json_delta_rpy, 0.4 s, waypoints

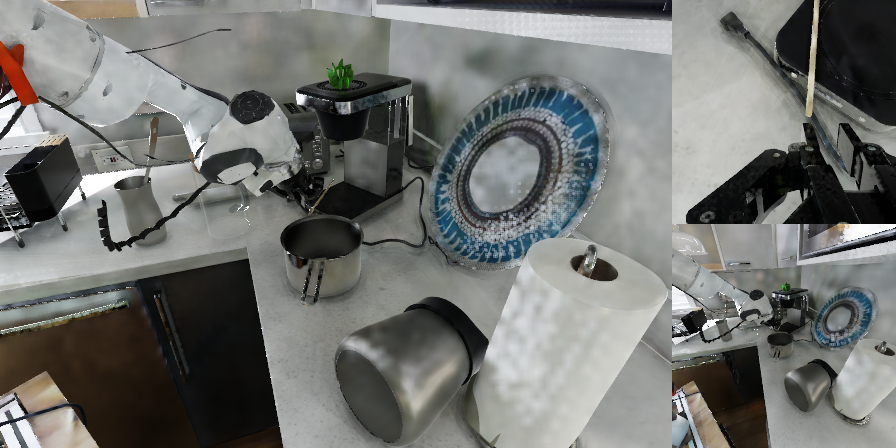R 713 42 104, 54 25 -81, 49 -87 6, 22. Camera 140 -559 536, 64 56 -52, 65 -76 -2

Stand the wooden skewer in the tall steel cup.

{"arm": {"position": {"x": 19.2, "y": 13.5, "z": -18.1}, "rotation": {"roll": 4.1, "pitch": -1.1, "yaw": -4.7}}}
